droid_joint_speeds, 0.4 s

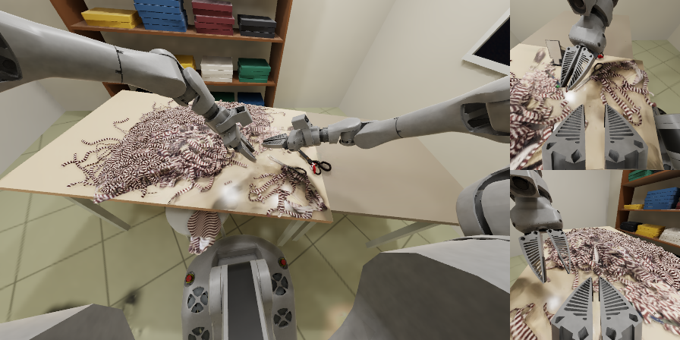R joints 56 -61 -156 -88 81 28 31, 579 -162 113, 41 77 -49, 88 -47 0, 14. L joints -48 34 114 -95 -67 27 -33, 505 -89 118, 0 -59 -81, -100 1 0, 47. Base. Head -10 51. Camera 47 13 591, 61 -16 -78, -15 -98 9

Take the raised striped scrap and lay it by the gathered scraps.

[0.05, -0.34, -0.10, -0.41, 0.06, -0.28, -0.91, 0.90, 0.00, 0.00, 0.00, 0.00, 0.00, 0.00, 0.00, 0.60, 0.000, 0.000, 0.000, 0.00, 0.00]
